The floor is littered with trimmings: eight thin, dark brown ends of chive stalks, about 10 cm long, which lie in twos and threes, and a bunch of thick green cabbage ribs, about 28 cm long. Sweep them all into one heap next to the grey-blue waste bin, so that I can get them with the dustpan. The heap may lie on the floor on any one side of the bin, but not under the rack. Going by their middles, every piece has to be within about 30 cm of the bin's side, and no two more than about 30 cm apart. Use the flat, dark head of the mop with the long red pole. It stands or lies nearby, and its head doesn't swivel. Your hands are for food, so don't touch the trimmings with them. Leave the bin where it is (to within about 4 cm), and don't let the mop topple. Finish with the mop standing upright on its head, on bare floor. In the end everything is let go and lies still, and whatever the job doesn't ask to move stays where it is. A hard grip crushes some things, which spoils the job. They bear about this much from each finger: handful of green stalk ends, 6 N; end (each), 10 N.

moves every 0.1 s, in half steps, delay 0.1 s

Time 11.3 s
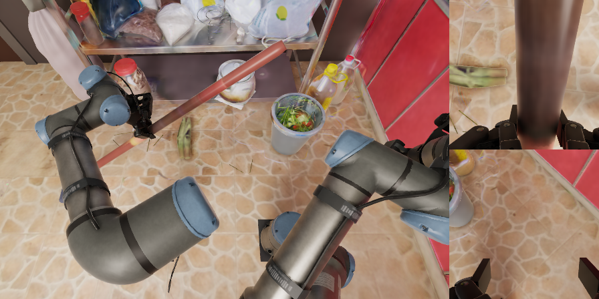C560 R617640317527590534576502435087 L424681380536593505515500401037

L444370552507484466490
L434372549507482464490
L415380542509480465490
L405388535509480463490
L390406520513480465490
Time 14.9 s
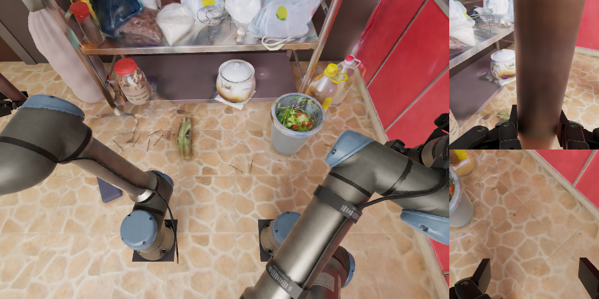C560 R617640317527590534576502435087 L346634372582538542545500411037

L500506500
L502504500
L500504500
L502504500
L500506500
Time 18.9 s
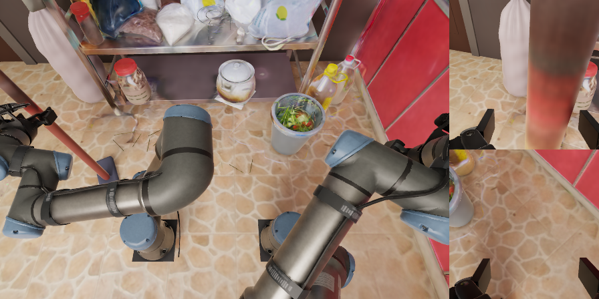C560 R617640317527590534576502435087 L339653374468542585593500536083

L492512501498464500500
L490510499500462500500
L494506500500468500500
L496504500500476498500
L498504500500488498500
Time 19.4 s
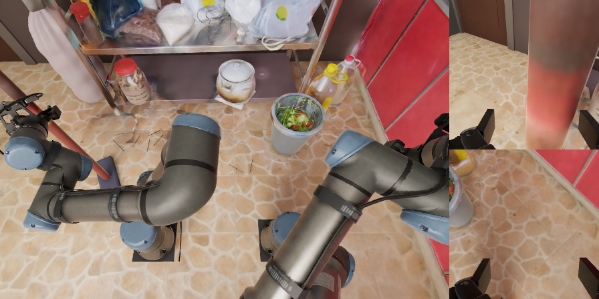C560 R617640317527590534576502435087 L337654374447542573581500559083

hold
hold
hold
hold
L506500504500502500460
L509500509500502500460
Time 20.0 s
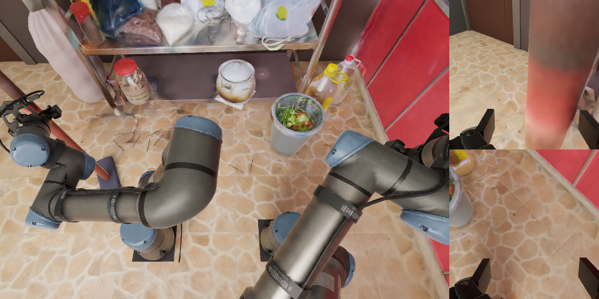C560 R617640317527590534576502435087 L337655374446542572580500560083

L509500509500502500460
L504500504500500500460
L500500500500500500460
L500500500500500500460
L500500500500500500460
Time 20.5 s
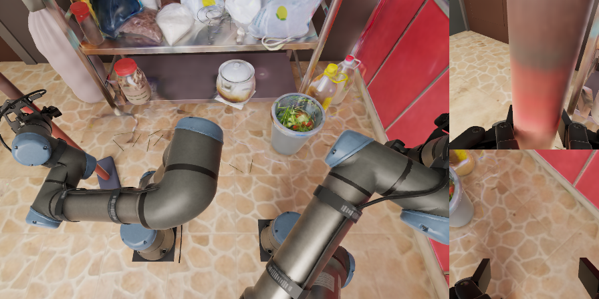C560 R617640317527590534576502435087 L338654375446542573580500560042

L500500500500500500460
L500490502
L502480506
L502460528498504504490
L502448550497510508490
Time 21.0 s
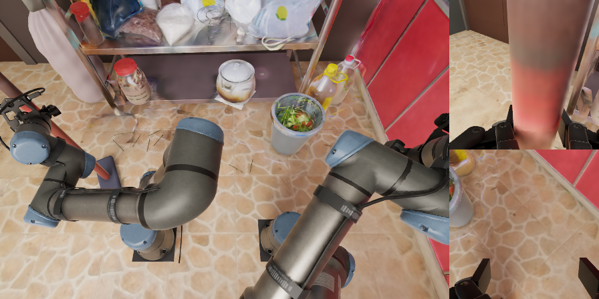C560 R617640317527590534576502435087 L338651378447543573581501558042

L503458587495516512490
L504476609495520514490
L508492633495524518490
L505494639494526520490
L507500643494528522490
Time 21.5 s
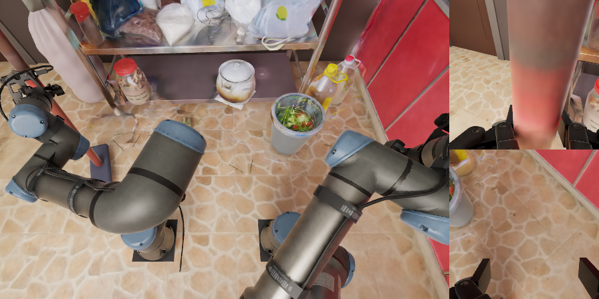C560 R617640317527590534576502435087 L340647405455540580589513543042

L507504643494526522490
L508510631496524522490
L507510619498522520490
L503518590499518516490
L503522572499514512490
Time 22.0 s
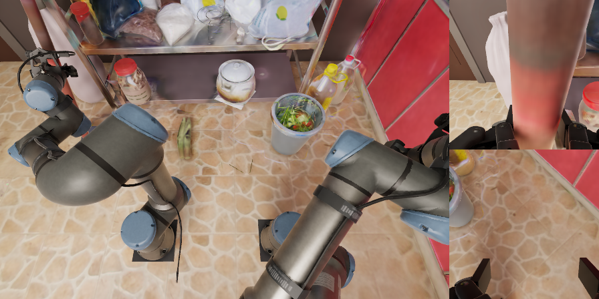C560 R617640317527590534576502435087 L341650431464537586592527527042

L503524540499508508490
L502516522502504506490
L502508506
L500502504
hold
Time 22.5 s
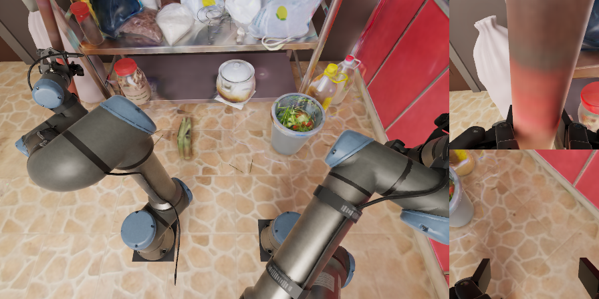C560 R617640317527590534576502435087 L341654436466536587592530524042

L500496500
L500494500
L500494500
L500494500
L500496500
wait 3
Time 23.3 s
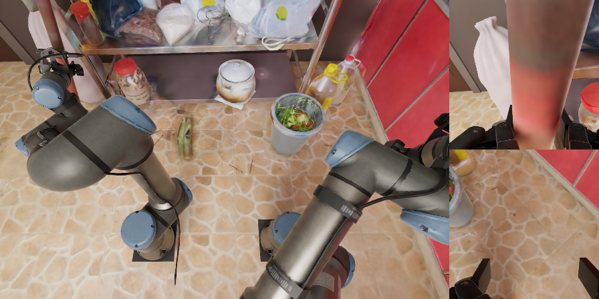C560 R617640317527590534576502435087 L341654436466535587592530524042

hold
L510502501
L522506504
L552514506500502500490
L572518507500504498490
L594520507500506498490
L600518508500506500490
L608512506500506500490
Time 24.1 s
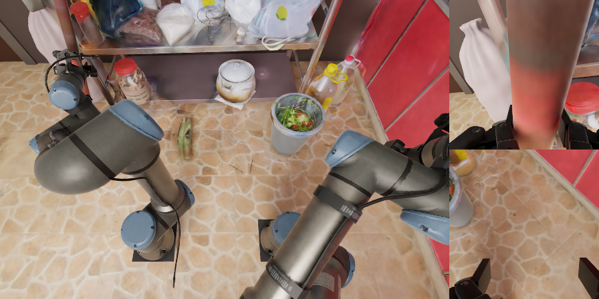C560 R617640317527590534576502435087 L360657438469535588593530521042

L610504506500508500490
L618502503500508500490
L620502499500510500490
L625502495500510500490
L621500493498512500490
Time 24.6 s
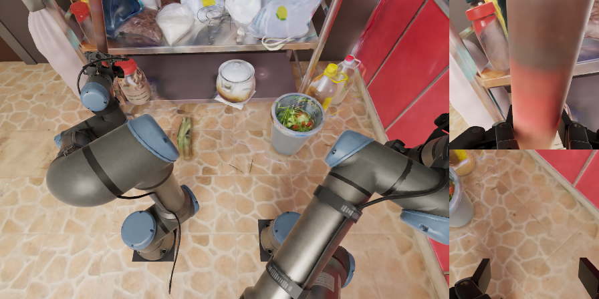C560 R617640317527590534576502435087 L385658438475535590594530515042

L623502491498512500490
L621502487500514500490
L624504483500514500490
L622502481500514500490
L620502477498514500490
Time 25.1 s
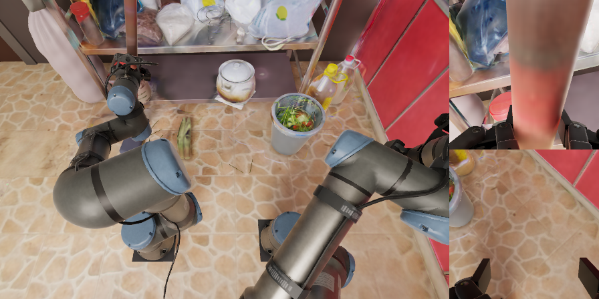C560 R617640317527590534576502435087 L413657435485535592595531504042

L620504475500514498490
L619502471500514500490
L621502469500514500490
L617502467500514500490
L619504465498514498490
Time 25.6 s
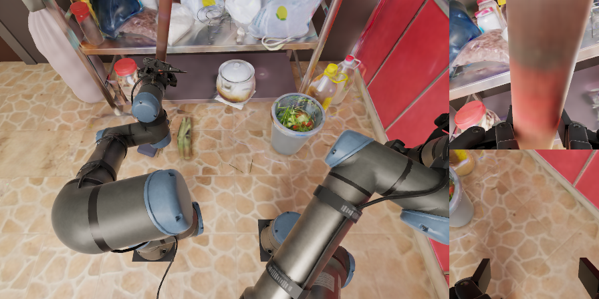C560 R617640317527590534576502435087 L441657429495535594595530493042

L617504463498512500490
L617504461498512500490
L615506459500510500490
L615504459500510500490
L615504459500508500490
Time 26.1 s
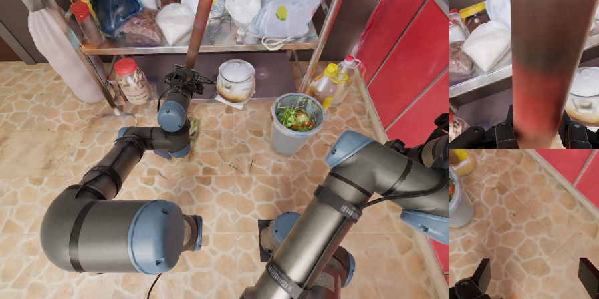C560 R617640317527590534576502435087 L471657419505535594594530484042

L615504461498506500490
L615504461
L617504463
L615504463
L617504465
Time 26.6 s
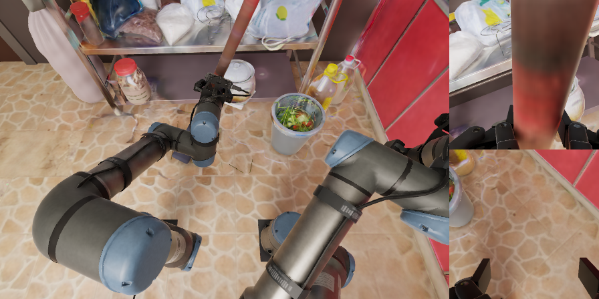C560 R617640317527590534576502435087 L497657410507535593594530482042

L617504467500498500490
L619504471500494500490
L618504473500492500490
L618504475498490500490
L620506481498486500490
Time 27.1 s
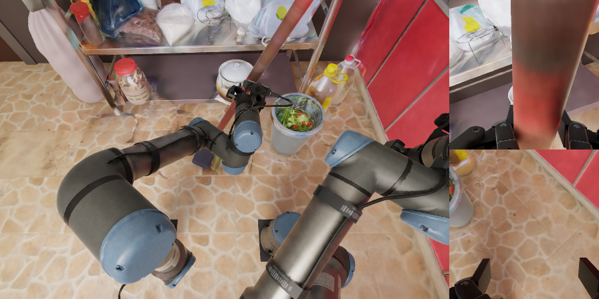C560 R617640317527590534576502435087 L522657404503535594594530486042

L619504485498484500490
L621504493500482502490
L619504497500480502490
L616506505500476502490
L612506508500476500490
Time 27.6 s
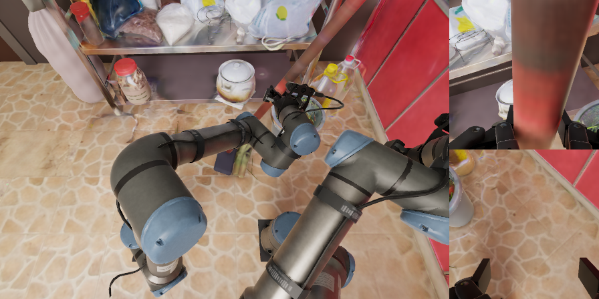C560 R617640317527590534576502435087 L549657403488535593595530501042

L593502513500478500490
L575500512500482500490
L547500510500486502490
L534502505500492502490
L514502503
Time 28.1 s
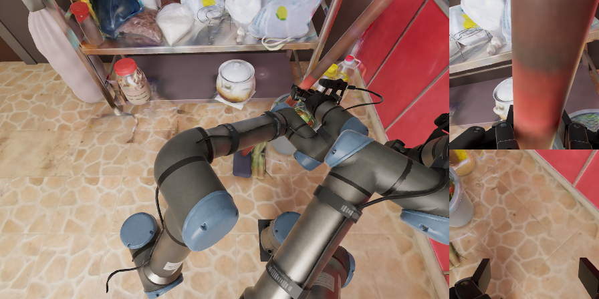C560 R617640317527590534576502435087 L565656405476535590594530513042

L506502500
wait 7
L496492500
L492482501
L465466507
L443458514500502498490
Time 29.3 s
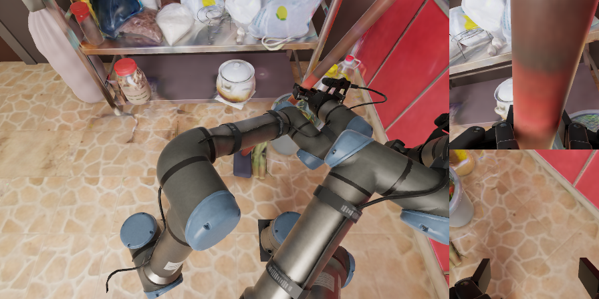C560 R617640317527590534576502435087 L563653406476535590594531513042

L402468523
L382482525500504498490
L363494530500506500490
L363494530500506500490
L361496532500506500490
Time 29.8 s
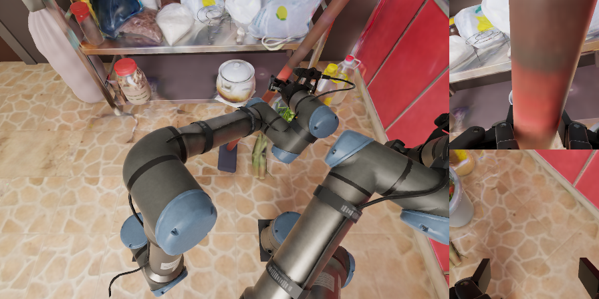C560 R617640317527590534576502435087 L538651411479536591595530510042

L359494531
L359494531500504500490
L361496530500504500490
L361496530502506500490
L361496530502506500490
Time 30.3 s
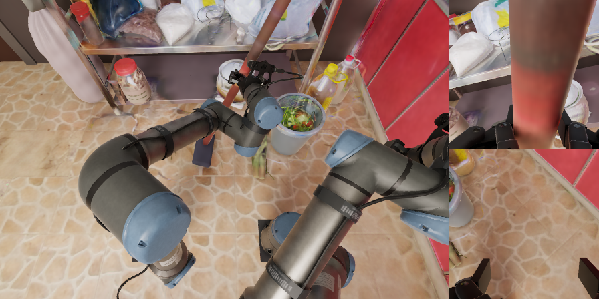C560 R617640317527590534576502435087 L503650419482536592595531506042

L359496531502506500490
L361496530
L361496530500504498490
L361494530500506498490
L361494530500506500490
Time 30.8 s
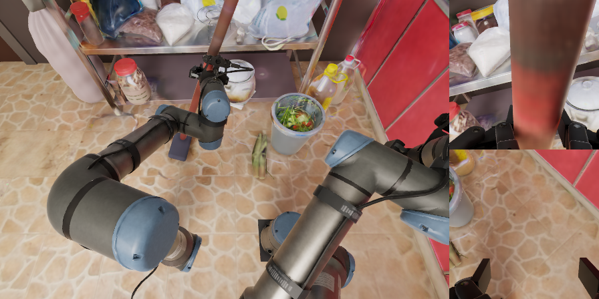C560 R617640317527590534576502435087 L471650426486536592595530502042

L361494530502506500490
L361496530
L361496530502504500490
L374498526502504500490
L384502523502506500490
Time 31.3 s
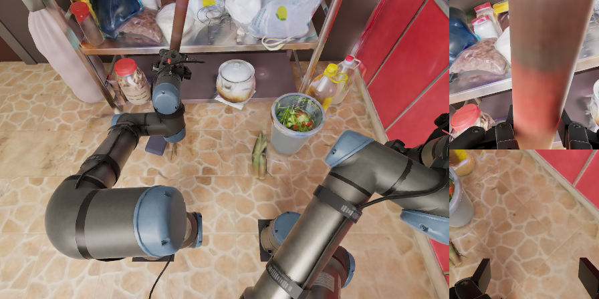C560 R617640317527590534576502435087 L440650433490536593595530499042

L410508517
L427514514
L457516509
L473516506
L494508502
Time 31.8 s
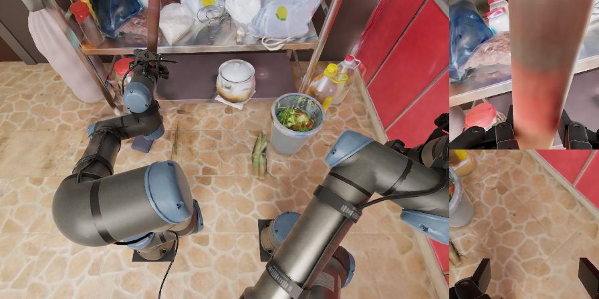C560 R617640317527590534576502435087 L427654436491535593595530498042

L498502502
L500498500
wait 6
L510502497
L521506494500502500490
L547512486
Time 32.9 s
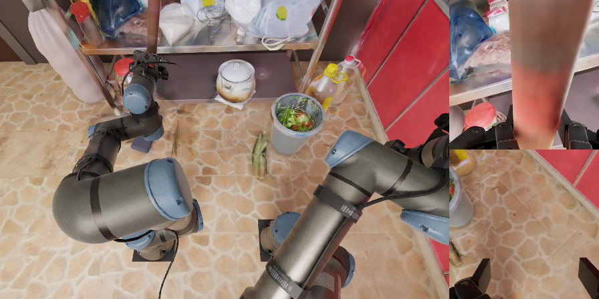C560 R617640317527590534576502435087 L429655435491535593595530497042

L566514481500504500490
L584516476500506500490
L584514476
L582510478
L578504482
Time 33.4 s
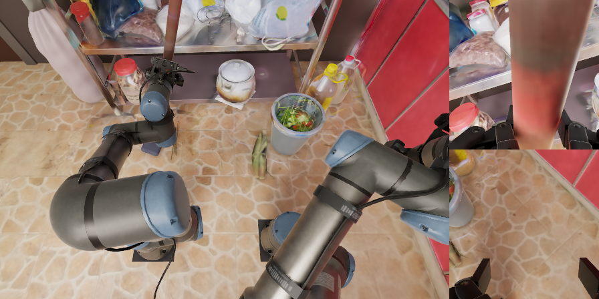C560 R617640317527590534576502435087 L445658430494535593595531495042

L590502479
L606500476
L618500473
L618500473500502500490
L620500473
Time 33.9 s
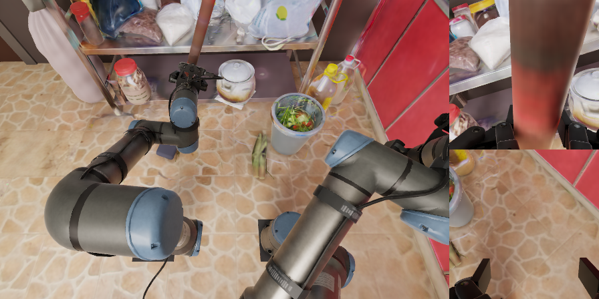C560 R617640317527590534576502435087 L472658424494535593595531494042

L618502473
L618502473
L619502471
L621500471
L621500471
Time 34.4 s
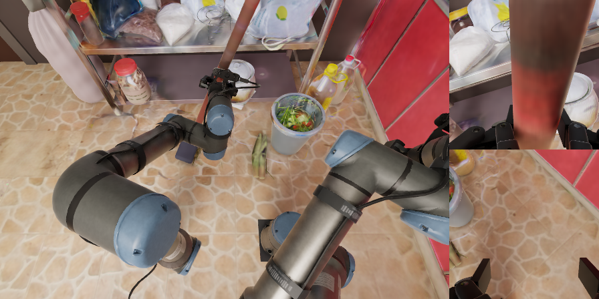C560 R617640317527590534576502435087 L499658418495535594595531494042

L619502471
L619502471
L619502471
L621502471500502500490
L619502471
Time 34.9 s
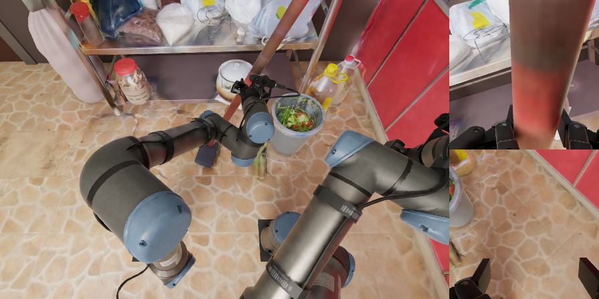C560 R617640317527590534576502435087 L526658411495535594595531493042

L619502471
L619502471
L621502471
L616502473
L612502472
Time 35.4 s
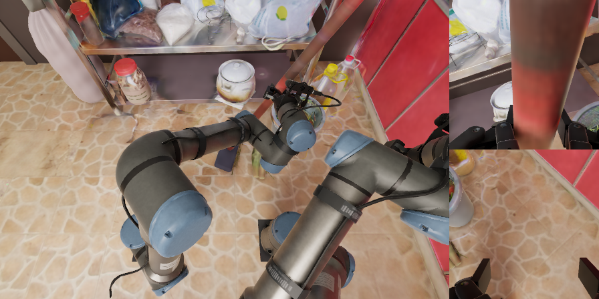C560 R617640317527590534576502435087 L554658405496535594595530493042

L592500477
L576498480
L549498488
L535498491
L514498495
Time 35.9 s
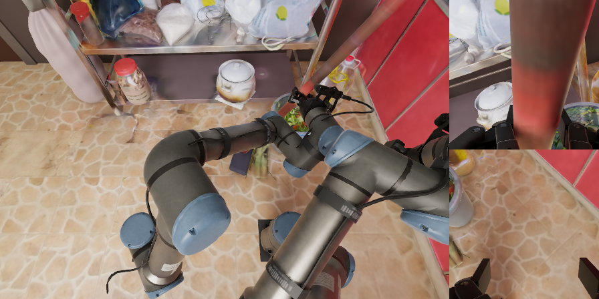C560 R617640317527590534576502435087 L567658401496535594595531493042

L506500496
hold
hold
L496490500
L490480501
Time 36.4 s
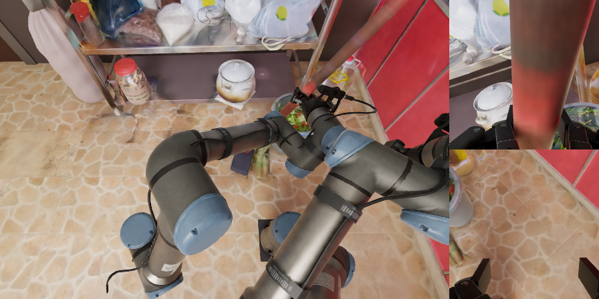C560 R617640317527590534576502435087 L567657401496535594595531493042

L459464509498500496490
L433454517497500492490
L392456526495500486490
L373460530495500484490
L355472535495500482490
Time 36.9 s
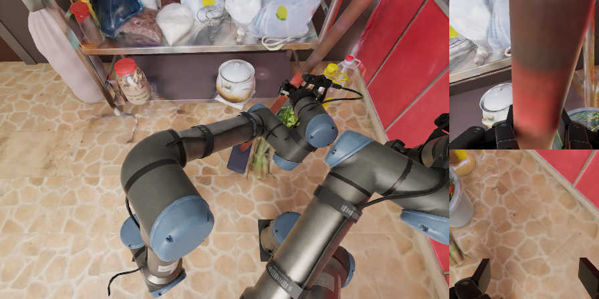C560 R617640317527590534576502435087 L550649405499538593597523492042

L355478535497500482490
L353490535495500482490
L353494535495498482490
L361500534495498484490
L369504530497498484490
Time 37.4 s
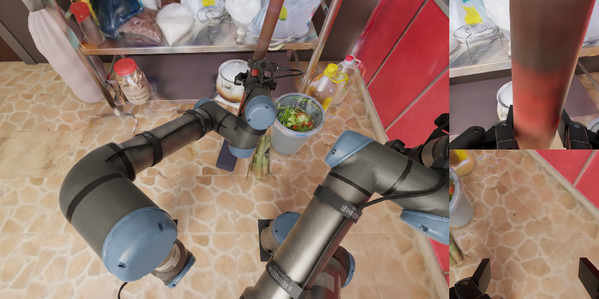C560 R617640317527590534576502435087 L514647414504541591599507492042

L394508524497500488490
L414510520497500488490
L447510514498500494490
L465510509
L486504503
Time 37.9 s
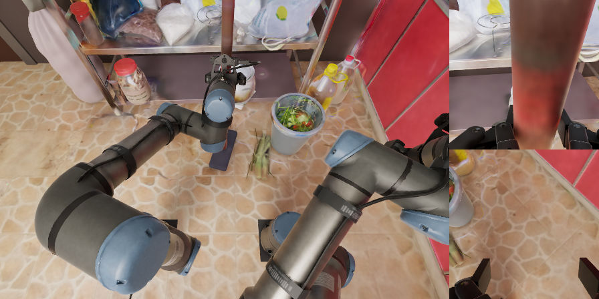C560 R617640317527590534576502435087 L499649418507543590600501492042

L494502500
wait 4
L500504500500500498490
L500508500
L500514500498500496490
L500516502
